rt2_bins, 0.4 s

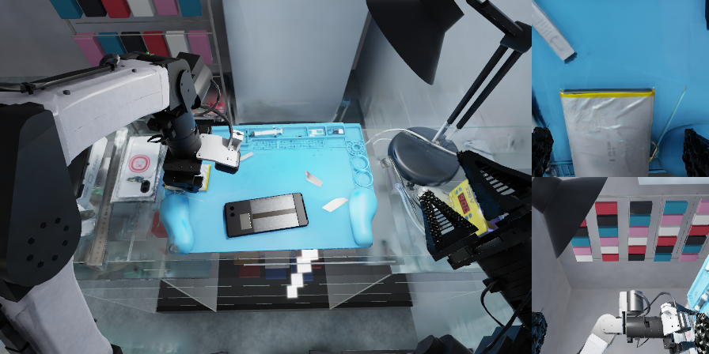R 219 -226 250, 93 37 0, -1 2 -100, 94. L 363 135 42, -1 1 -100, -100 9 1, 82. Camera 53 -8 572, 49 0 -87, -2 -100 -1

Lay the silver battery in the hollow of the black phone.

0 128 128 128 128 128 128 0 131 130 122 129 129 133 34
